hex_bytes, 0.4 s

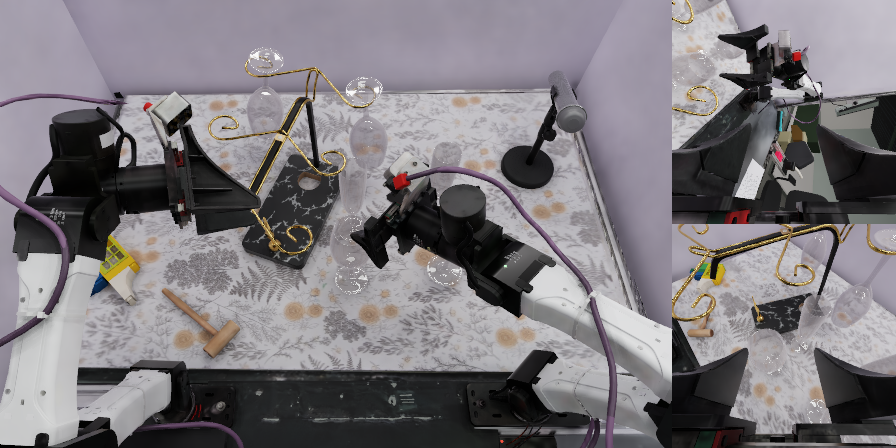R 46 700 441, -73 26 63, 65 -3 76, 91. L -125 529 350, 96 17 23, 24 -92 -31, 91. Camera 940, -2 85 52, 100 2 0

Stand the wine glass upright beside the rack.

8188428277CF822806000800800800800800800007
